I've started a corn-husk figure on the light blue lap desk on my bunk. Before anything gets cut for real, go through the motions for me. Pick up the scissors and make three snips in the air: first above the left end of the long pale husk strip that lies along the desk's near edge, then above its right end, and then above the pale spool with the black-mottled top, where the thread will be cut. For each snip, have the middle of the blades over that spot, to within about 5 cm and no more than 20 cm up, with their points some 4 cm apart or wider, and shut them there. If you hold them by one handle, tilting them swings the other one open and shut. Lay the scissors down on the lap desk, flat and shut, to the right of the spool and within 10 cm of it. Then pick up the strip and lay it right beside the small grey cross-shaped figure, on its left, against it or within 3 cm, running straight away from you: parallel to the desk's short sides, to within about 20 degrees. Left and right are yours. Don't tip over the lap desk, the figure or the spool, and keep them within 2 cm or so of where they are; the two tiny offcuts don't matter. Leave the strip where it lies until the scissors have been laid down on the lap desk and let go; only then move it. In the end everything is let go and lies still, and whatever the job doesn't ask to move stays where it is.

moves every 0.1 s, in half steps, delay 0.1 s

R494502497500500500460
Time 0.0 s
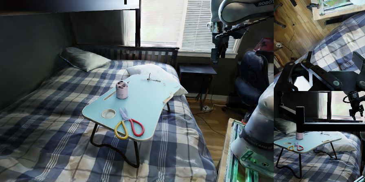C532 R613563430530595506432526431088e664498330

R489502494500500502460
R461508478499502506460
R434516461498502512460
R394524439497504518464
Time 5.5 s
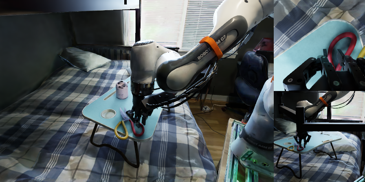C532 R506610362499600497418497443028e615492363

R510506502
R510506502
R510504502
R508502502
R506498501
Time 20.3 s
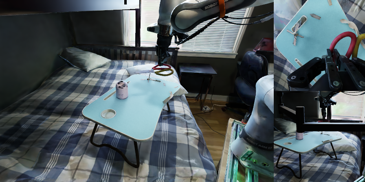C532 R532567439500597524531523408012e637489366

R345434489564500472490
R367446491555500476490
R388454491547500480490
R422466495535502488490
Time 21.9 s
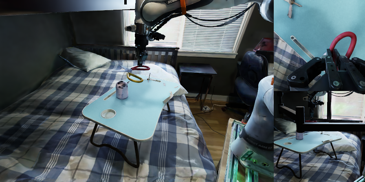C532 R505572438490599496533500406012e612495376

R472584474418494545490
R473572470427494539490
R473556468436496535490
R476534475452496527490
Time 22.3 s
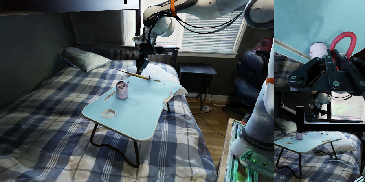C532 R503584434471584455538468414012e607499384

R477516481465498522490
R481500490481498515490
R485492495490500510490
R490488498495500507490
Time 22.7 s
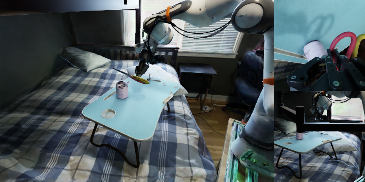C532 R501589432465573441543456421012e604502389

R492488500497500506490
R494492501
R495494503
R497496504
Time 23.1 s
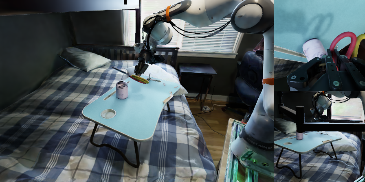C532 R500588431464572440544456421012e604503390

hold
hold
hold
hold
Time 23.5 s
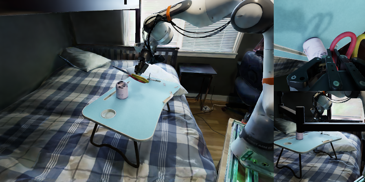C532 R500588432463571440544456422012e604503390

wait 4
R501502504502502498490
R501502506503504494490
R504502523511510484490
R507504538521518474490
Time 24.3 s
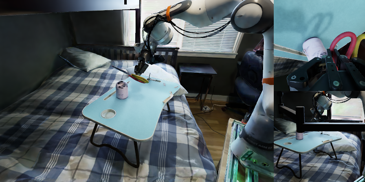C532 R500588432463571440544456421012e604503390

R510508563535528458490
R512506576544536449490
R513508580551540449490
R512510578554542451490
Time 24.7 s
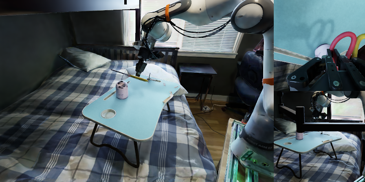C532 R501590440472585455526462411012e603503389

R513528561548536460490
R511546547544530470490
R510570531537520478490
R512592521532514484490
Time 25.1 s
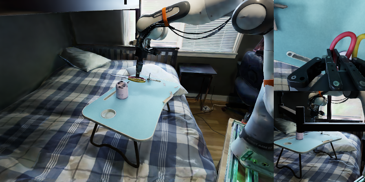C532 R502594449484596479506480402012e601503386

R512594510525508486490
R513586509523506488490
R511560506518504493490
R511536506513504494490
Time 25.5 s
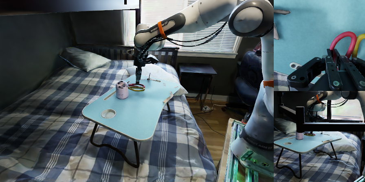C532 R502607450490599489502489401012e597504385

R511516506511504498490
R511504508509504498490
R511498506508504500490
R509498506508504500490
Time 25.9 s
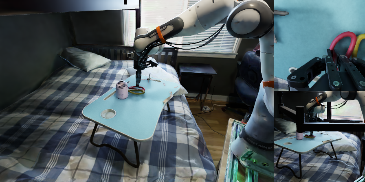C532 R502611450491599490502491400012e596505386

R509498504508504500490
R509498504508502500490
R510498500506502499490
R509496496
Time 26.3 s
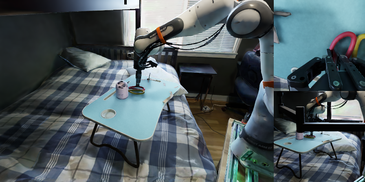C532 R502611451491599493501493400012e596505385

R507494495
R507492497
R504494499
hold
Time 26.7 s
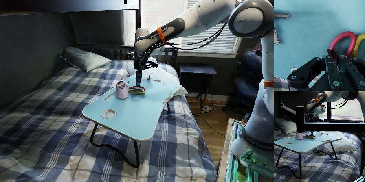C532 R503611451492599494500494400012e597504384

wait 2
R498504502
R498502502
R498502502
R498502502
R498502502
R498502502
R498502502
R498502502
R498502502
R498502502
R498502502
R498502502
R498502502
R496506501
R496508501
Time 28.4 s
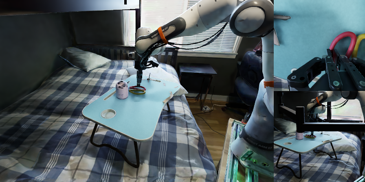C532 R504610451492599494500494400012e597504384

R496510501
R496508501
R496506501500500500517
R496502499500500500517
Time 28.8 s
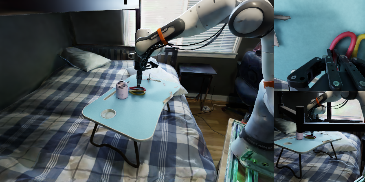C532 R503612451492600494500494400012e597504384

R496500499500500500517
R498502500500500500508
hold
hold
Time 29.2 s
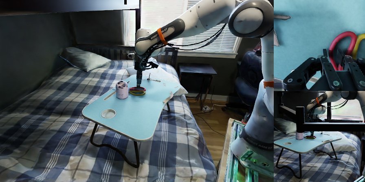C532 R503612451492600495500495400028e597504384

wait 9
R500490502
R500484502
R511462494501492496500
R525444486503486494500
R566436462503462493513
R605432441503440493513
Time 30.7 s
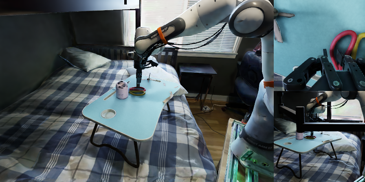C532 R503609452493600497504497400029e598503384

R651434415503416493511
R685438397501400494500
R705446384500392498500
R715452376498388502500
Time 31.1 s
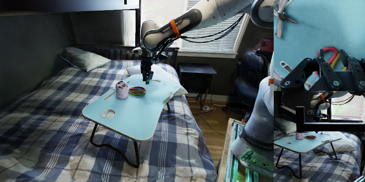C532 R518600445498600499542500409041e611496378

R700478381497396504500
R682502390497406504500
R635518414497432504500
R594524436499454506500
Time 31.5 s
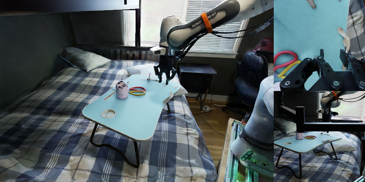C532 R543596432500600498580498440041e633489367

R554520461499474506500
R533512476499484506500
R521506486499490504500
R516504489497494504500
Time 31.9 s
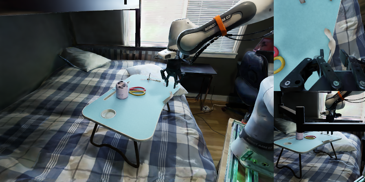C532 R551599427500600498588499452041e641488363

R514502490497496504500
R514502490497496504500
R512502490
R508500489
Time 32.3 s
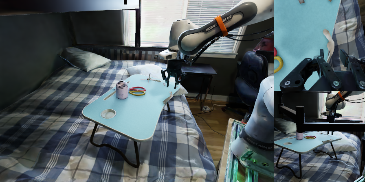C532 R552599427500600498588499453041e642488363

R502498490
R498498491
R493498495
R494500497
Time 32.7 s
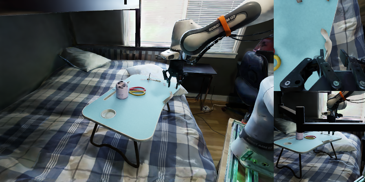C532 R553599426499600498589500454041e644489362

R494502499
R496502501
R498502502
R497502504
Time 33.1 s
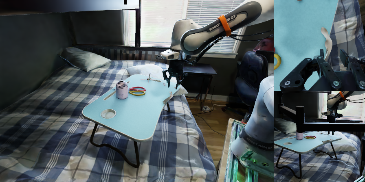C532 R553599426498600497589500454041e644489362

R497502504
R497502504
R497502504
R497502504
R497502504
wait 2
R498498502
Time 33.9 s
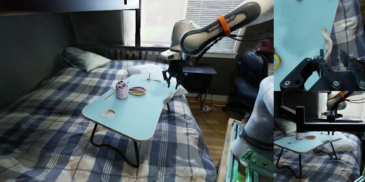C532 R553599426498600497589500454041e644488362

R498496502
hold
hold
hold
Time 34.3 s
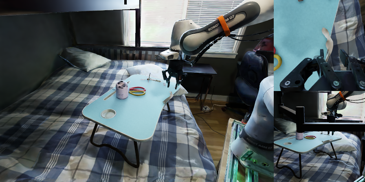C532 R552599426498600497589500454041e644488362

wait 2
R502510500503500505505
R502518500506500511505
R504536501507500516505
R508554500509502518500
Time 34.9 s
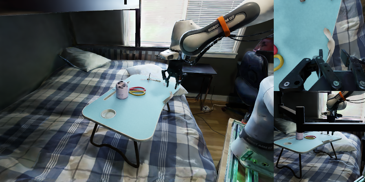C532 R551600427496600499589503454046e644488362

R513558496506500513500
R513558494504500509500
R511548494503498507500
R507540495
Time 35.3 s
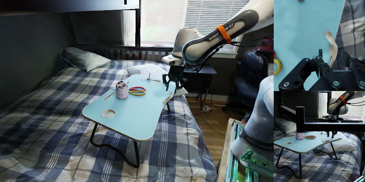C532 R552607427491600501588509453047e643488363

R507532497
R507526497
R505520497
R505516497
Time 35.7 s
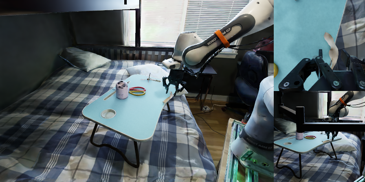C532 R552612427490599502588510453047e641488364

R505512497
R505508495
R505506495
R505506495
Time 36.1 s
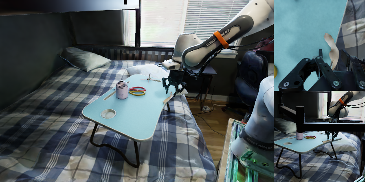C532 R552613427490599502588510453047e641488364

R505504495
R505502495
R503498496
R501496496
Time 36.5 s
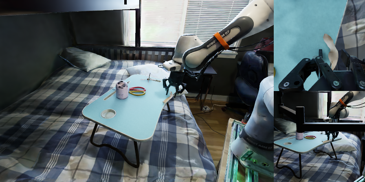C532 R553614427489599502588511454047e641488364

R501494496
R500494498
R500496498
hold
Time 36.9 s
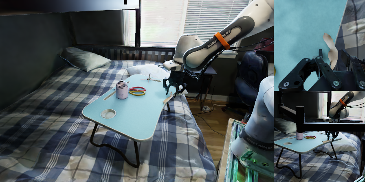C532 R553613427488599502588511454047e641488364

hold
hold
hold
hold
R500500500498500498460
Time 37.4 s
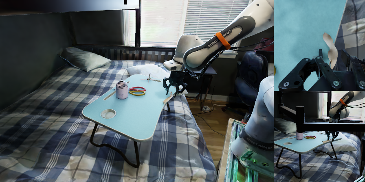C532 R553613427488599502588511454047e642488364

R500500500498500498460
R502500500498500498460
R502500500498500498467
R502500500500500498477
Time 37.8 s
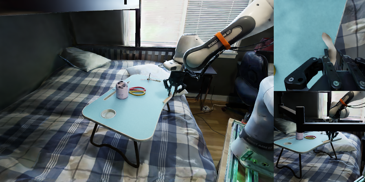C532 R553613426488599502588511454023e642488364

R500500502500500500477
R500500502500500500477
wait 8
R498492502
R498486502
R495466505500506500490
R492448509498512500490
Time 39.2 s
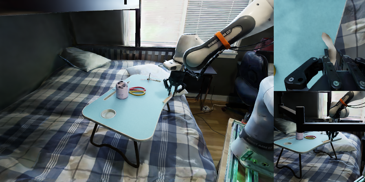C532 R553613427489599502588511454023e642488364

R479444523496536501490
R467448536494558501490
R451460554492582500490
R440472568490598500490
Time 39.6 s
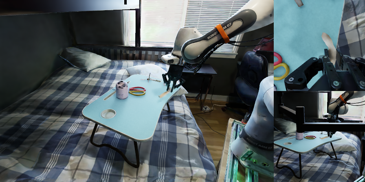C532 R550605430488599501579511439023e642489364

R430482578488608498490
R425490583486614497490
R420494587487616495490
R420494589487616495490
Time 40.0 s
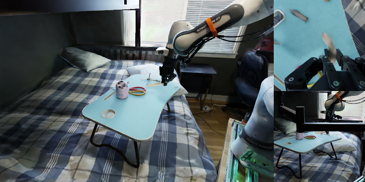C532 R541599440486599502538507408023e634489367

R418492588487616495490
R418492586487616495490
R426498578491604492490
R436508569494592489490
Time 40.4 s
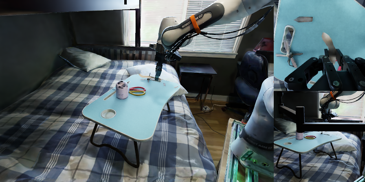C532 R531596451488599502482500402023e623491374

R453534552499566484490
R468558539504546478490
R483578525506526477490
R489588516506516479490
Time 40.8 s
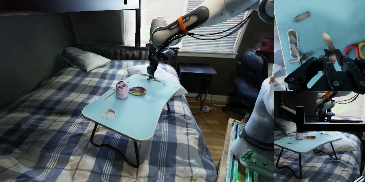C532 R525599457495600503452500412023e613495379

R492574511505510483490
R494554511506506489490
R493532513505504493490
R494516511507504497490
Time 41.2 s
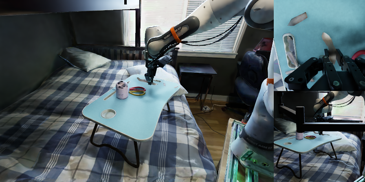C532 R525609458503600503449504414023e607498382

R494508511506504499490
R494508509506504499490
R494508509506504499490
R496508509506504499490
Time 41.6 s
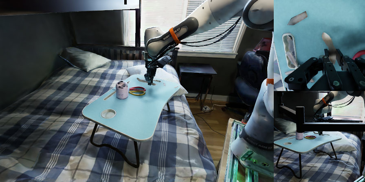C532 R524610458503600504449505414023e606499383

R497510507504504499490
R497508506
R499506504
R501502504
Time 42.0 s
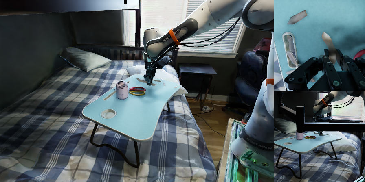C532 R524611459504600506448507415023e606499383

hold
hold
hold
hold
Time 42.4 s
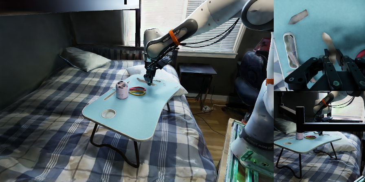C532 R524611459504600506447507415023e606499383

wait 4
R500504498
R500508498
R500510498
R500512498
R500510498500498500514
R500506500500498500513
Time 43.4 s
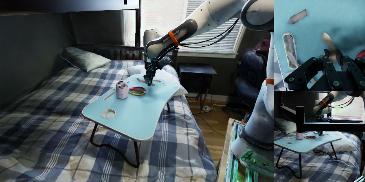C532 R524612459504600506447507415023e605499384

R500504500502500500513
R500504500502500500506
hold
hold
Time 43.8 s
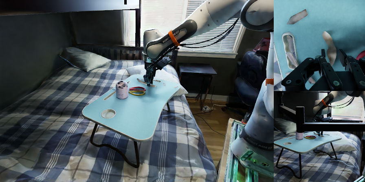C532 R524612459504600506447507415036e605499384

hold
hold
hold
hold
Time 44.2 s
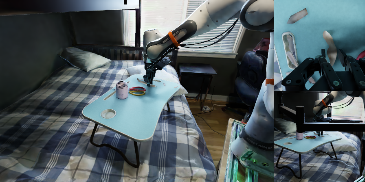C532 R524613460504600506448507415035e605500384

hold
R500494498
R500488498
R500462498
R500436498
R501398496
